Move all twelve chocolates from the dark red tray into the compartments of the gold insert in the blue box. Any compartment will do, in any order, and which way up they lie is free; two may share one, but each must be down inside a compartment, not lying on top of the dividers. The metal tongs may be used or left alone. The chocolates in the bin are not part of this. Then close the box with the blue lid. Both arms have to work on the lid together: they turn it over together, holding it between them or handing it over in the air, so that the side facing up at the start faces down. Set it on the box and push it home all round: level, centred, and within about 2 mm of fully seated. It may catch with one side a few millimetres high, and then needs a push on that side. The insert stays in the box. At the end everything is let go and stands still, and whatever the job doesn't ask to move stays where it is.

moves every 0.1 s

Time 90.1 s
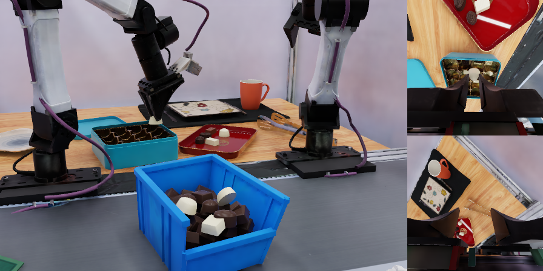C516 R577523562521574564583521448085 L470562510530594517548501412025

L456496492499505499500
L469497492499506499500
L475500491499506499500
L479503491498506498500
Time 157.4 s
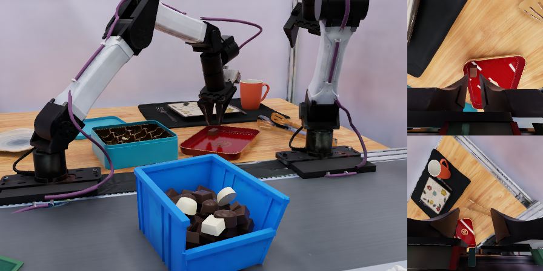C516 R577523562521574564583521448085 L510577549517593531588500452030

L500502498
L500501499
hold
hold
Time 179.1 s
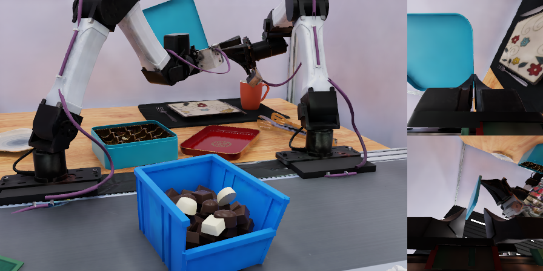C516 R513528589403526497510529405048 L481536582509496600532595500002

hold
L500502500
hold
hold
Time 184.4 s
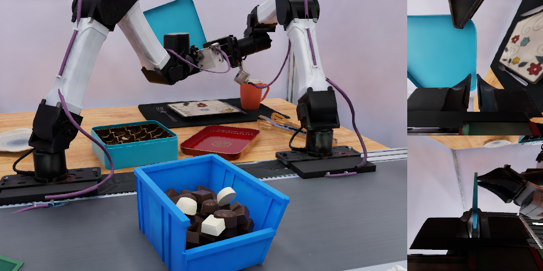C516 R501525587405528485514494401012 L481536582509497600532595500015

L501503501
L501503501
L501503501
L503502488
L507501475
L505499462499499499500
L503493456499498496500
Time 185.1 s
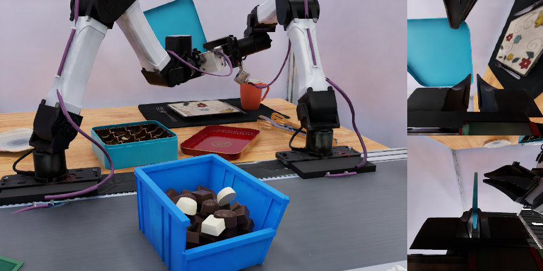C516 R501525587405528485514495401012 L483538574511500599530595497015

L493488457499496492500
L485488459497493489500
L481493460495492488500
L480499461493491489500
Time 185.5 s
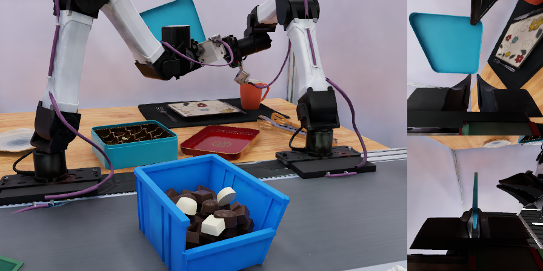C516 R501525587405528485514495401013 L481531561507499600541591498015

L480506460491491489496
L482511459489491490500
R493500494507496503490 L483513459487490487495
R487501488514493504490 L482514460485488485500
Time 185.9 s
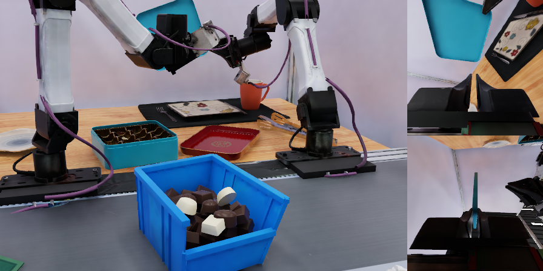C516 R500525587405528484515496401013 L476528548501504600554584496011

R481502482521490506490 L481516461483486483500
R477504477525488507490 L480519460481485483500
R476503476528487508490 L481519460481485483500
R478499477530487509490 L482515460481485482500
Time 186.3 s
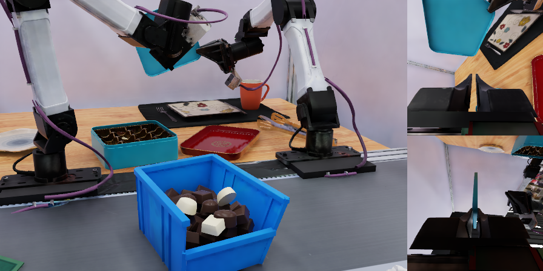C516 R494529581406528479526514404013 L473528537494519598571570491010

R480496478531487510490 L481513458482484481500
R481496477531487511490 L479513457482484482500
R481498475531487511490 L477514455482483483500
R481498474531487511490 L475514455482483484500
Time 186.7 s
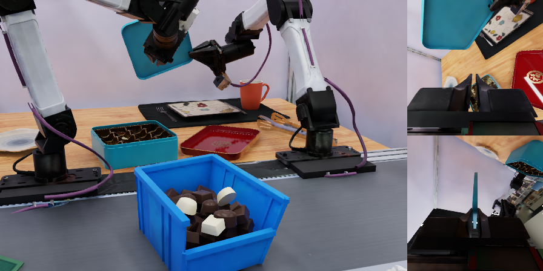C516 R488531575407527474535538414013 L470528525490535593587549491010

R482497474532487512490 L474513454482483484500
R483495474532488513490 L474511454482484484500
R483495474533488514490 L475510452482485483500
R484495475532488514490 L476509452482485483500
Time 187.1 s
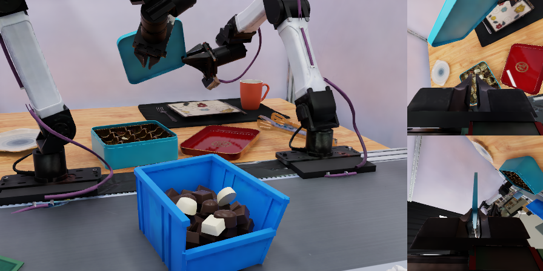C516 R483533567409527469541560431013 L465529513487550586596529498010

R483495476533487515490 L477508452482485483500
R483496476532487515490 L477508452481485483500
R484498475531488515490 L478507453482486483490
R485498474531488515490 L478506453482486483490
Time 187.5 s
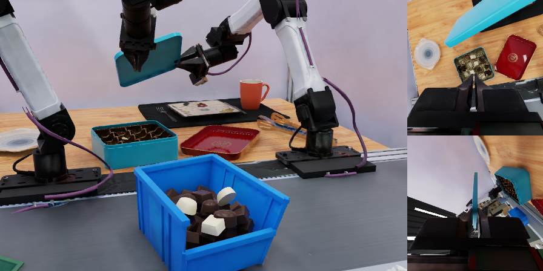C516 R478535561410526465541578453013 L461529500491564576600506507002

R486497475531488516490 L483505466486489490500
R485496476532488517490 L487505479490492497500
R486497477532488518490 L492506490493495503500
R486498476531488518490 L494506494495498506500
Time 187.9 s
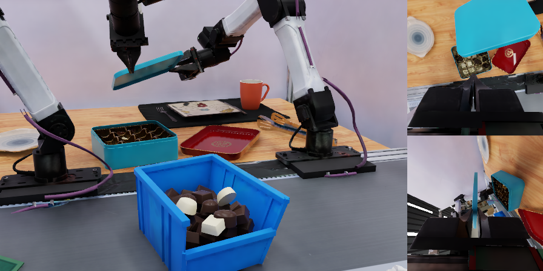C516 R474537553412524460535591477013 L459529494494571570599495514000

R486498476531488518490 L495504497496499506500
R486497477531488519490 L495503497497500507500
R487497478530488519490 L496503498498500506500
R488497481528489518490 L496501498499500504500
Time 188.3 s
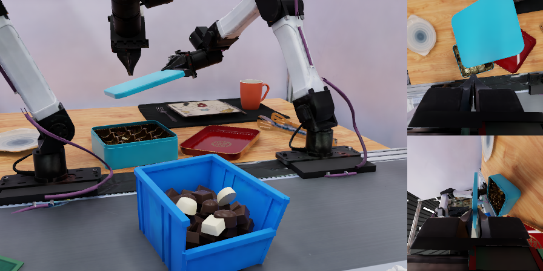C516 R470539547414523455524597503013 L458530493490572568599500514000

R491497485524491516490 L497500499
R494499490518494512490 L498498501
R496500494513497509490
R497500496510498507490
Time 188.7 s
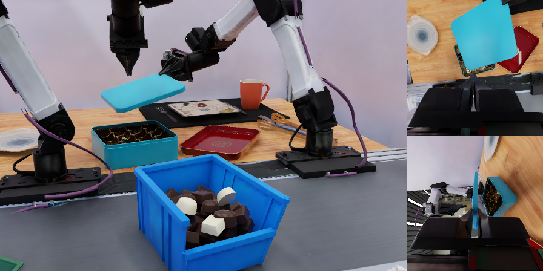C516 R469541544414522453517597515013 L457530493490573568599501515000

R497501496508498506490
R496500496507498506490
R496502496507498505490
R496502496506499505490
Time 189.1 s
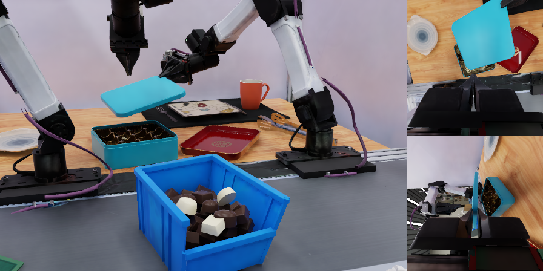C516 R469543544414522453515597519013 L457530493490573568599501515000

R496500496505499504490
R497499497505499504490
R496496498504499503490
R497496498504499503490
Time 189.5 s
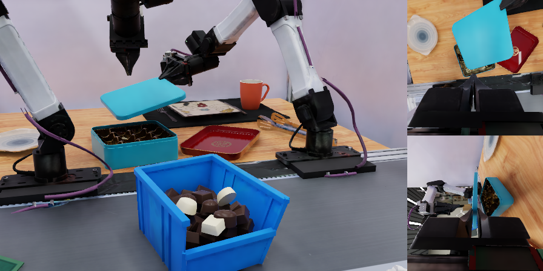C516 R469544543414522453514597520013 L457530493490573568599501515000

R497496498504499503490
R497496498504499503490
R498496499503500503490
R499497499
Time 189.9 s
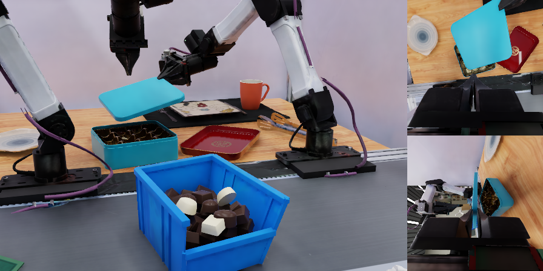C516 R468544543414521453511597522013 L457530493490573568599501514000

R500497500
R500496500
R500497501
hold
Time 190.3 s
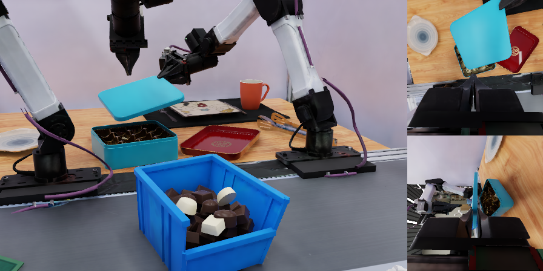C516 R468543543414520454510597524013 L457530493489573568599501514000

hold
hold
hold
hold
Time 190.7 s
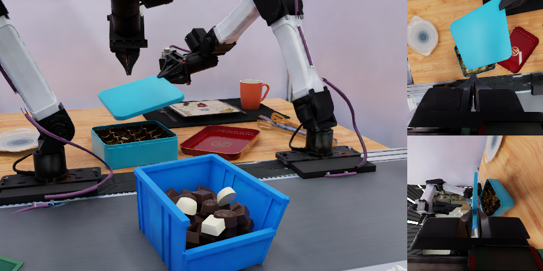C516 R468543543414520454510597523013 L457530493489572568599501514000

R498506489 L499510501494505501500
R495511477499501501490 L497520502488511502500
R492516466 L496530502483516502500
R487515464501503503490 L497537498479520502500
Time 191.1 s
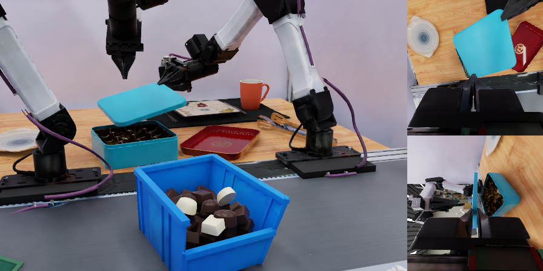C516 R468547533415519450511598519012 L454534495490577563599505509000

R483512469503505505490 L503538496477523501500
R482512473505507506490 L507538496476525500500
R483514483505508505490 L508539496476525499500
R483517491505508505490 L508539496476526499500
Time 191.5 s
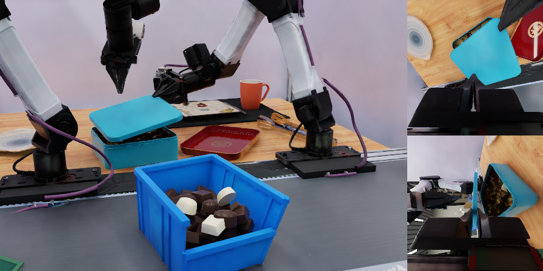C516 R466553521415517450509598518012 L452543496496588547599509491000

R486511502505508505490 L510530494482521498500
R490513512504507503490 L510527494483519497500
R493516517503507501490 L509524494484517496500
R495520518502506499490 L506525495484515497500
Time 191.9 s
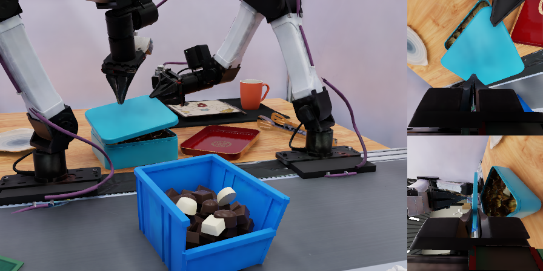C516 R464553520414514451505598521012 L452550496500594534596509475000

R495519516501506498490 L506521495487512497500
R496515518501506499490 L507519494489511496500
R497513519502505499490 L506516494490509496500
R497511520502505499490 L504517494490508496500
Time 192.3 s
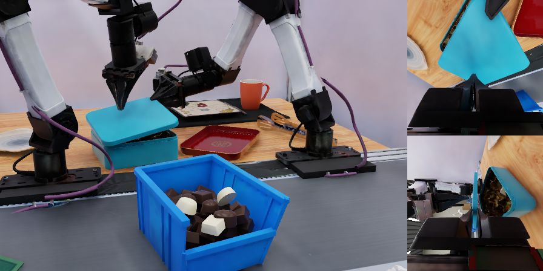C516 R465554521413515452506598520012 L452553496502596526594507466000

R497511519502505499490 L504518494489508497500
R497510518501504499490 L504518493489507496500
R497510518501503499490 L504518494489507496500
R497510517501503499490 L505515493491506496500
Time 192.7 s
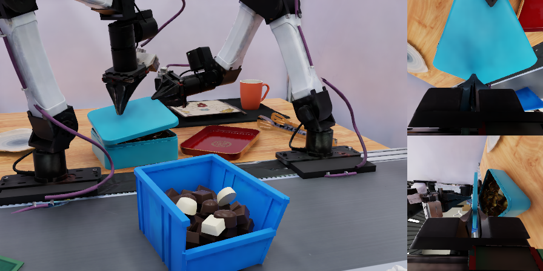C516 R465554524413515454505598520013 L451557497502598520591506460000

R497511515501503499490 L505511493493504496500
R497511512501502498490 L506509492494503496500
R496511510 L505507492495501496500
R496511510 L505507492495501496500
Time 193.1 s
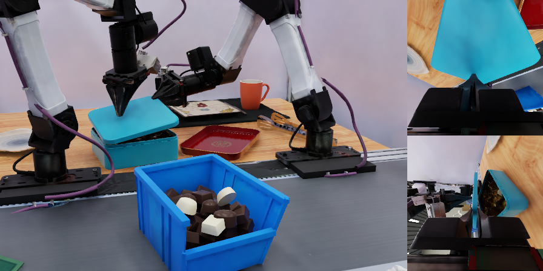C516 R465554525413515454506598521013 L451557497503598519590506458000

R496511510501503499490 L505507492495501496500
R497510509 L504506493495500496500
R498507507 L503504496497500497500
R498502505 L502502498
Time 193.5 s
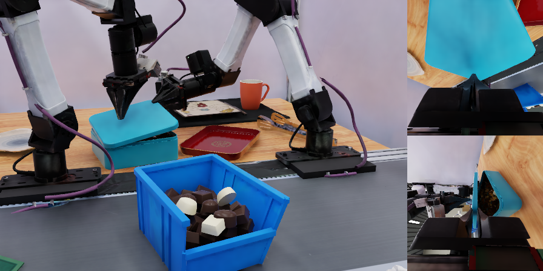C516 R465557526413516454507598520013 L452559495506599515590501457000

R497499504
R497499503
R498499503
R498499502
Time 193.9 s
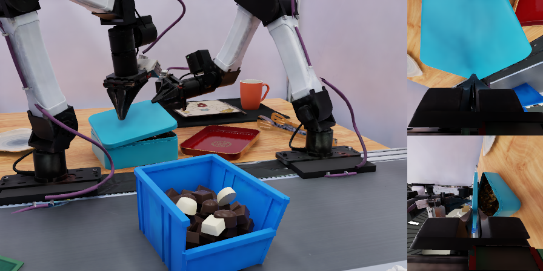C516 R465557527412516455508598521013 L453559495507599514590500457000

hold
hold
hold
hold
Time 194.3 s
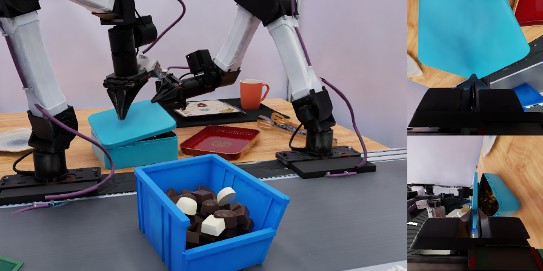C516 R464557527412516456507597521013 L453559495507599514590500457000

hold
hold
R501505502499499500508 L500507501500500500508
R502511504 L500515501
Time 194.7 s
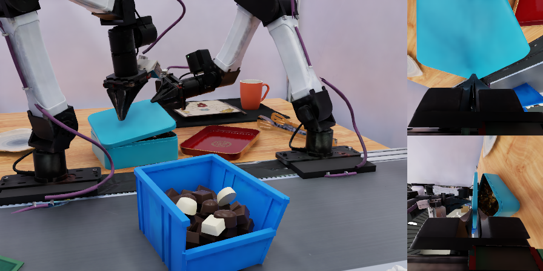C516 R464557527412516456507597522013 L452559495507599514590500457000

R503516506 L500518501
R504519506 L501516502
R504519506 L502512504
R503519505 L502510505
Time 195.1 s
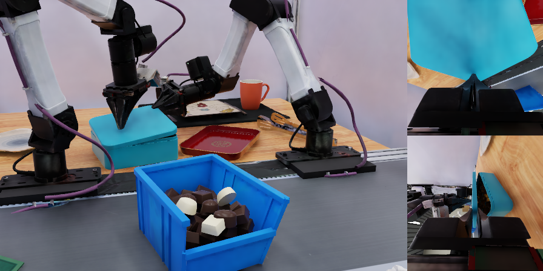C516 R465562528412515454507598519013 L452565494506599514590500457000

R502515505502501501508 L502509504
R502511505503501501500 L501509503
R502506505503501500500 L500509502
R502505505503501500500 L499509501
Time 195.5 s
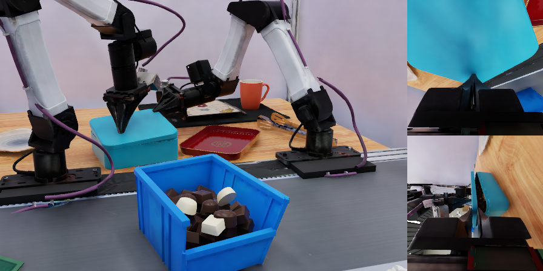C516 R465564529413515454507598519014 L452567494506599514590500457000

R502505506503501500514 L499506501
R502504507503501500508 L499506501
R504503512502502500505 L499505501
R505502515 L499504501
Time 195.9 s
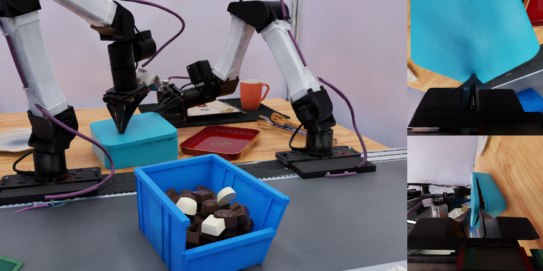C516 R465565530412516455507598521023 L452568494507599514590500457000

R505502513 L499504501
R505501512 L499503500
R506500509 L499503500
R506500508 L499503500
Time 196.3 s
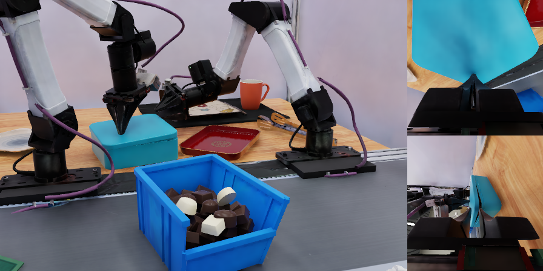C516 R466565535411516458507597522022 L452568494507599515590500457000

R507499510 L499503499
R508501506498497499500 L500500500
R509504501497496498500
R508505497496496498500
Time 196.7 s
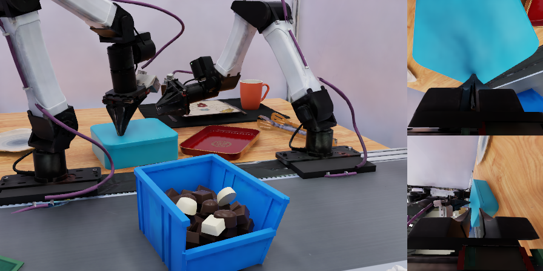C516 R466563539410516459506597525022 L452569494507599514590500457000

R507506495495496498500
R507507493495497498500
R506506493495497498500
R506505493496497498500
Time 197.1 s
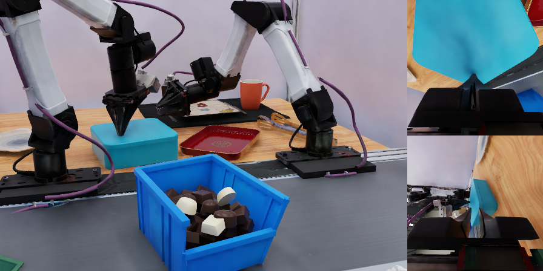C516 R467564539410516458506597524022 L452569494507599514590500457000

R506504493496497498500
R505504494496497498500
R504504495497498498500
R503504497
